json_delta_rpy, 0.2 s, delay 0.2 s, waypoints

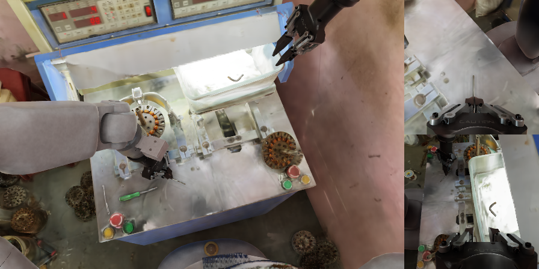R 509 -185 322, -3 41 -91, 100 7 0, 28. L 335 100 45, -18 -29 -94, -86 51 0, 3. Camera 120 35 845, 39 -5 -92, -12 -99 0

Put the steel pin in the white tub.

{"right": {"position": {"x": -21.4, "y": -36.2, "z": 5.9}, "rotation": {"roll": 1.6, "pitch": 0.0, "yaw": -0.2}}, "left": {"position": {"x": -1.8, "y": -1.8, "z": 1.2}, "rotation": {"roll": -0.2, "pitch": 0.1, "yaw": -0.2}, "grip": 0.00}}
